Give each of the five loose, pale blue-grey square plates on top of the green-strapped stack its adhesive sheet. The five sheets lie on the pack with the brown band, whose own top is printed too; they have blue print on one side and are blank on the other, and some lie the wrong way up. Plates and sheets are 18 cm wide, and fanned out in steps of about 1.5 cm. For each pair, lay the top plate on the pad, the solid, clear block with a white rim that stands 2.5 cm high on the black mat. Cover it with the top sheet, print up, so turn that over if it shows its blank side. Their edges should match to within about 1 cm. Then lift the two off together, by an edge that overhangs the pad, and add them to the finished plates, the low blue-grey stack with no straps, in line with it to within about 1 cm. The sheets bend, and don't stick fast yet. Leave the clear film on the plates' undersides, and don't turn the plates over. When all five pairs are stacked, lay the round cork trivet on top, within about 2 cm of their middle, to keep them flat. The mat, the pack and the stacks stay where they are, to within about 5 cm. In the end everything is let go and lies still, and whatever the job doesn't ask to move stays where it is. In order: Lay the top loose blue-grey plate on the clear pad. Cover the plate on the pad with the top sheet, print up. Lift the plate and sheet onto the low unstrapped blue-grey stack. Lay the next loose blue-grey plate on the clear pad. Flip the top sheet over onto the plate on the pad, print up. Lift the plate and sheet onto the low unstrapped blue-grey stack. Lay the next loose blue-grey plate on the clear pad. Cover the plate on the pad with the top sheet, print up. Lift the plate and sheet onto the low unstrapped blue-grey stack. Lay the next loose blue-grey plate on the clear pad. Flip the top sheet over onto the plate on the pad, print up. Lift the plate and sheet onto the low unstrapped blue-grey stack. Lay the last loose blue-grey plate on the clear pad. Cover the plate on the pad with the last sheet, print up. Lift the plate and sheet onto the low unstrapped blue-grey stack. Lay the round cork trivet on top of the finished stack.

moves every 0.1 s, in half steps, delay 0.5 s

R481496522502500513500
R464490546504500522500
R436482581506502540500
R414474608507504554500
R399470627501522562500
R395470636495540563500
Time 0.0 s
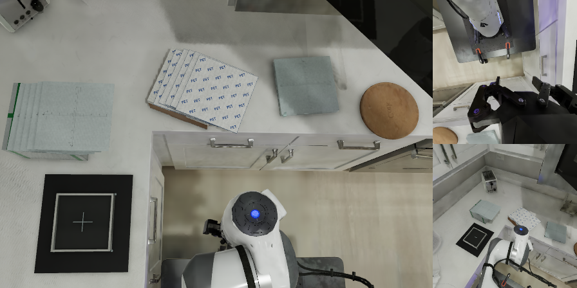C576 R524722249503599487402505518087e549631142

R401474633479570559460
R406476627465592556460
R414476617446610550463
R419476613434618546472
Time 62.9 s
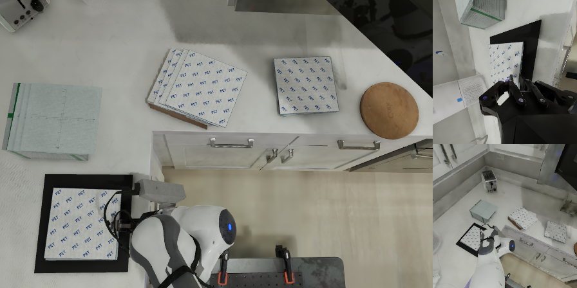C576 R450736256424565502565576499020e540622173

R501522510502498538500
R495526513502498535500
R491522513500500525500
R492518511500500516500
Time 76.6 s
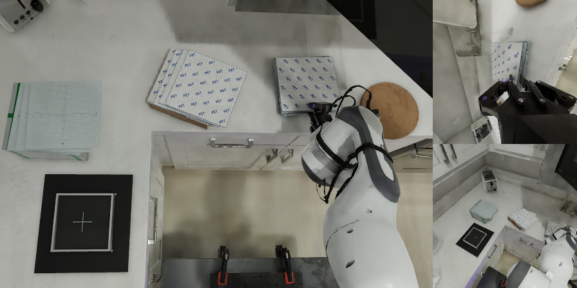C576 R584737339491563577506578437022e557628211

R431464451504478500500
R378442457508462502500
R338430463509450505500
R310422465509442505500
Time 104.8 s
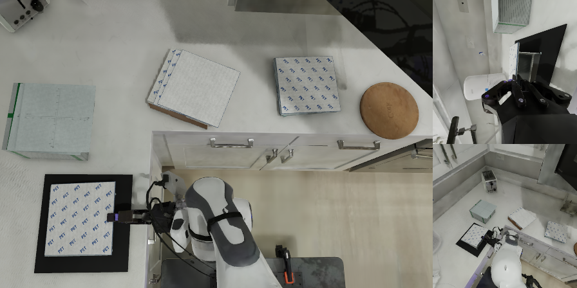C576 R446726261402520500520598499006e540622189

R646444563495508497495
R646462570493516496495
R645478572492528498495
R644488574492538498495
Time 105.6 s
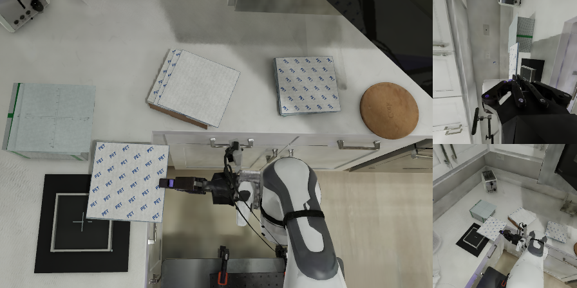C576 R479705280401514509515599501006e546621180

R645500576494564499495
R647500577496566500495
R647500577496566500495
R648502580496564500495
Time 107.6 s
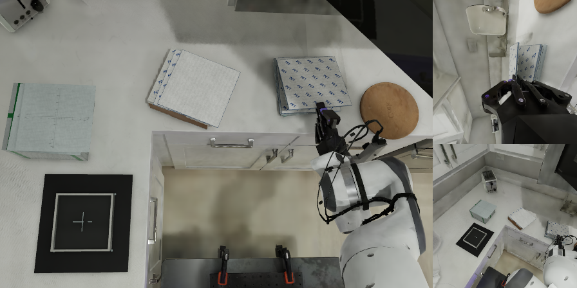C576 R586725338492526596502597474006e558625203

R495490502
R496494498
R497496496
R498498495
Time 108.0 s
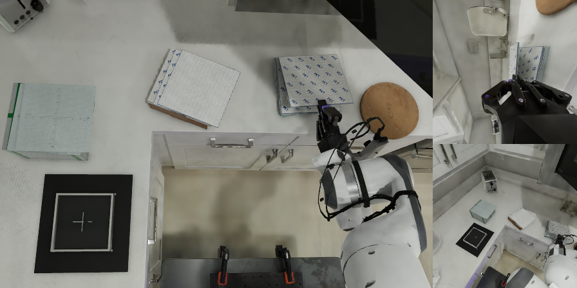C576 R586724340493525597501597475006e559625204

R498498495
R498500495
R498500495
R497502496
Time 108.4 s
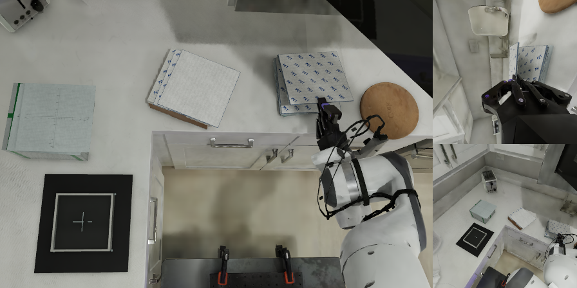C576 R586723340493525597501597476006e558625204

R497502496
hold
hold
hold
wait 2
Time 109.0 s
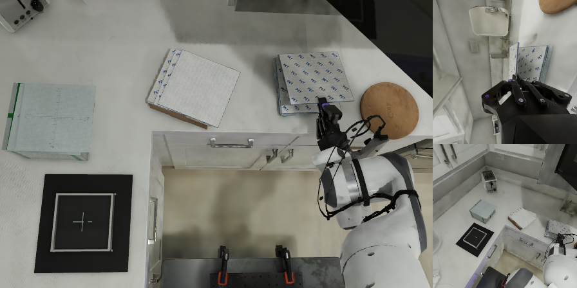C576 R586722340493524597502597476006e558625204

R500510500
R500520500
R499528502
R500534504
R501530507
R501524510
R504516509
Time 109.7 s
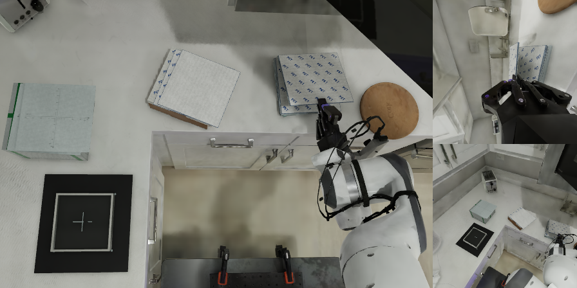C576 R586723340493525597501597475006e558625203

R504510509
R506508510
R507508508
R505516507486500497517
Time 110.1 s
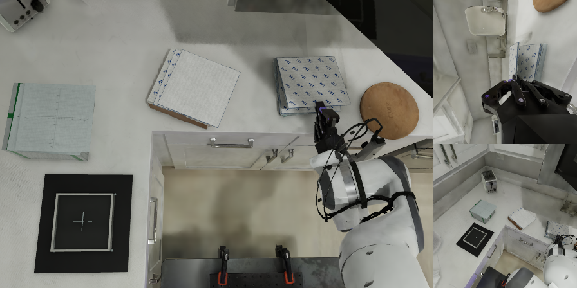C576 R585726339493526596500597474006e559625204

R505520507471500495517
R502528508450500496515
R495530513434498496506
R491526516434500496500
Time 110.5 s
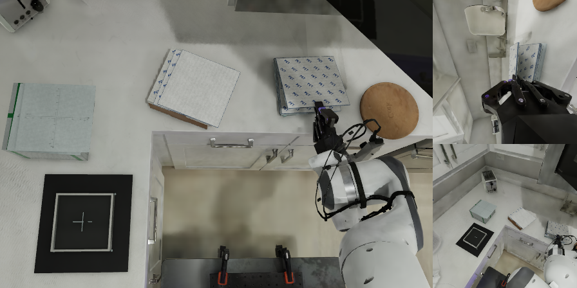C576 R585727339493525597500597475006e559626205

R497522519440502497500
R501516519461506497500
R506512515476508498500
R510508510489508499500
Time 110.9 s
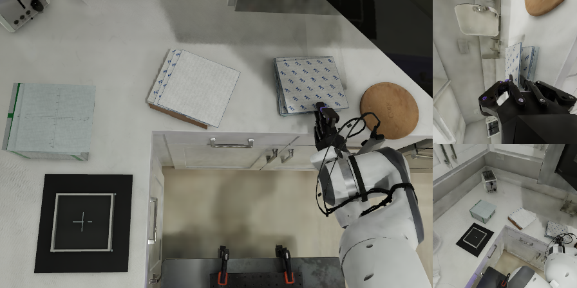C576 R586731338493538592503592462022e559626207

R512502507494506499500
R512496495496506498500
R512490486496506498500
R504488472498502499500
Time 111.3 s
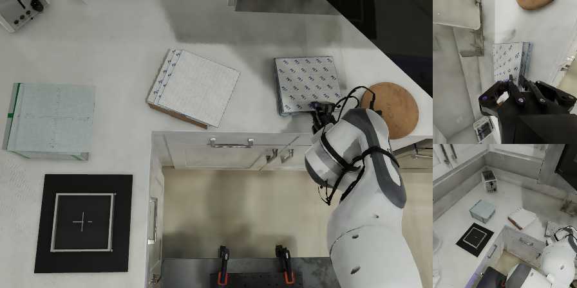C576 R584734339491560579506580440022e558627209

R495484459
R459474450503488499500
R422460447507478499500
R368442454511462501500
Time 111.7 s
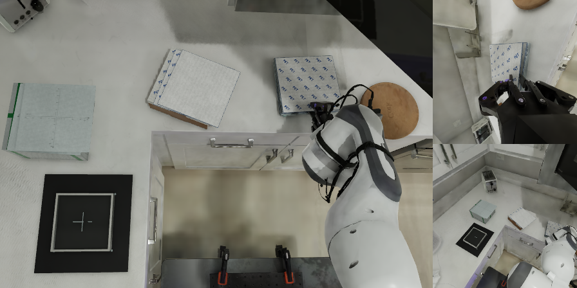C576 R585736340492563577505577437022e558628211

R328432457515450501500
R301426461517440502500
R290426459516438504500
R290428459515438506524
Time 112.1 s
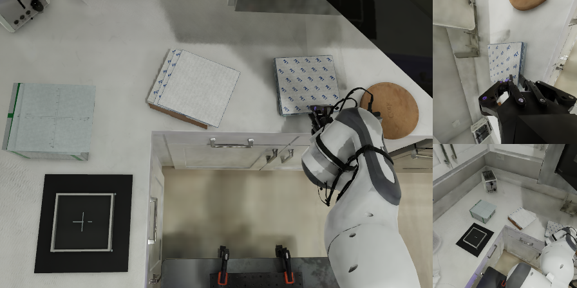C576 R583736337491564577506577437022e557627209

R292430460514438508524
R294438461513438509520
R294448464512438511512
R293462466510438510500
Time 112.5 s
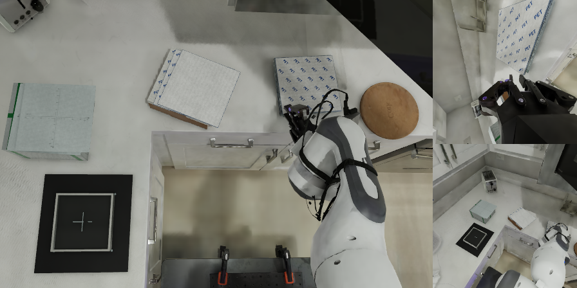C576 R564730335475559577516581444022e553624201

R293472470510436510500
R293482479511436513500
R293492488511436513500
R293506493510434515500
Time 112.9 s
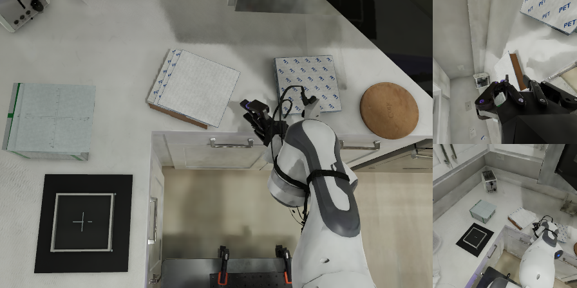C576 R532720332449551569530586459043e548622194

R292514497508434515500
R292520501507436517500
R295524505507438517500
R311524509505448516500
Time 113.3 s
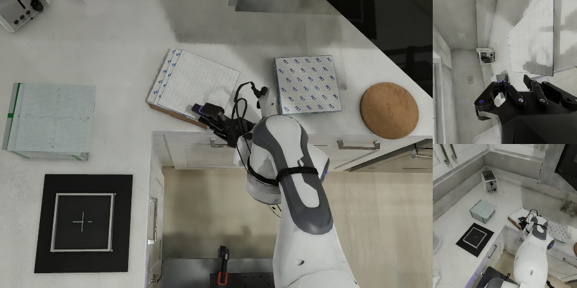C576 R496714326423542549535591476046e546623197

R328522512505456516500
R358516514504472514500
R383512514502482513500
R415506513502490508500
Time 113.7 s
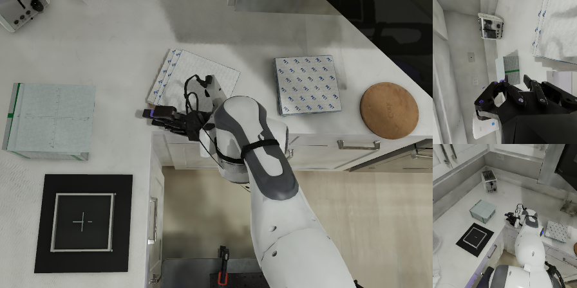C576 R469714323410535526533594489046e546626209

R437502511503494504500
R462498511
R478496511
R488498509
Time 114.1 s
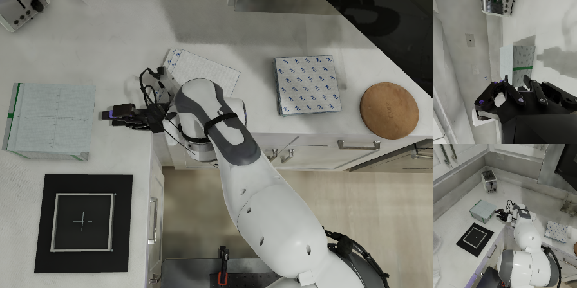C576 R443718322404528505528596497046e543635226

R492498507
R491500504
R492502502
R492502502
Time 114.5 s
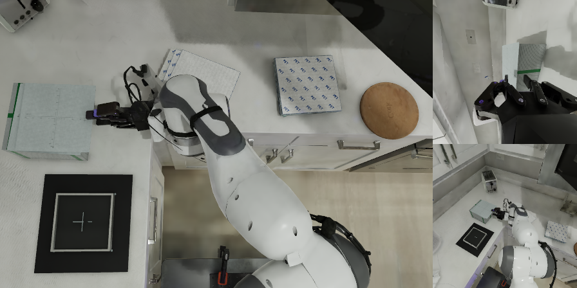C576 R433719323403524500524597498046e540640232

R493502501
hold
hold
hold
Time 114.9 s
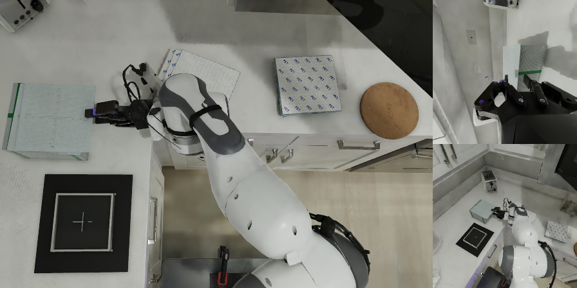C576 R432718324403523500523597499046e540640232

hold
hold
R503500499499500502460
R503500499499500502460
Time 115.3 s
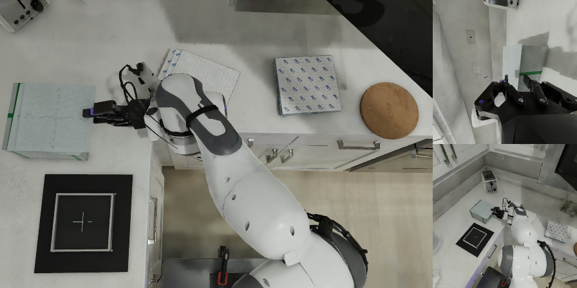C576 R431718324403525501525597500046e539640232

R503500499499500502460
R503498499499500502467
R503498499499500502476
R503496499499500502485
R503496499499500502494
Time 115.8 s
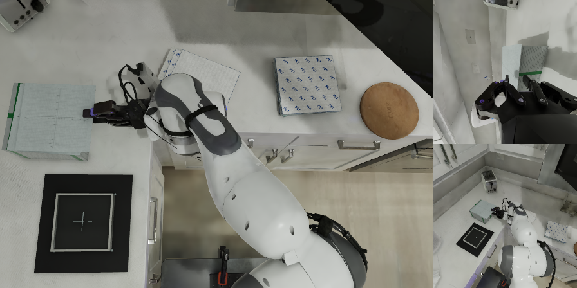C576 R431719324403525501525597500043e539641233

R503498499499500502495
R503498499499500502495
hold
hold
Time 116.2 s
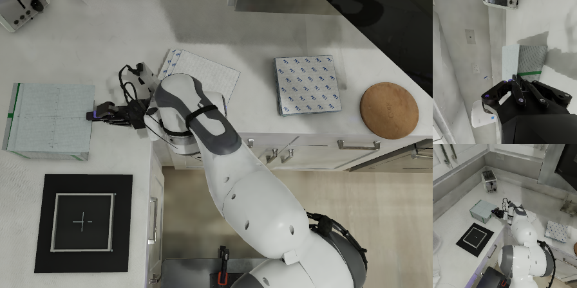C576 R431719324403525501525597500006e539641233

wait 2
R499480497500500504495
R498464495499500511495
R504442480500500516495
R508424464502500517495
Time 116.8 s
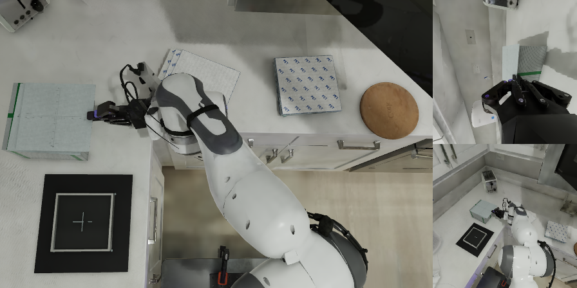C576 R431719324403524501524597499005e539641233

R524426422504500514496
R536436383503500506497
R551454339505502498497
R562468310507502492497
